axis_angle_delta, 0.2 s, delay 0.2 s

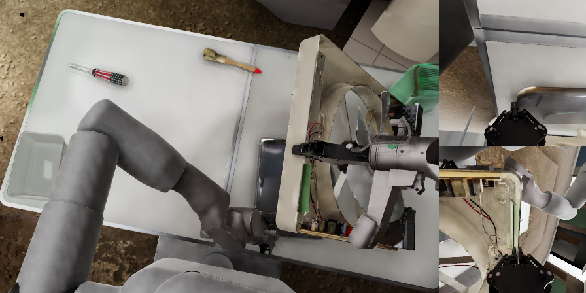R 313 -95 365, 6 73 -68, -2 68 73, 3. L 152 -127 12, -3 -42 -91, 99 10 -8, 0. Camera 159 20 1019, 20 4 -98, 19 -98 0

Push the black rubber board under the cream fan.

right position: 0.0 0.0 0.0; rotation: -0.99 0.15 -0.01 0.1; gripper: 0.0
left position: 3.5 0.6 0.2; rotation: -0.16 0.20 0.97 0.5
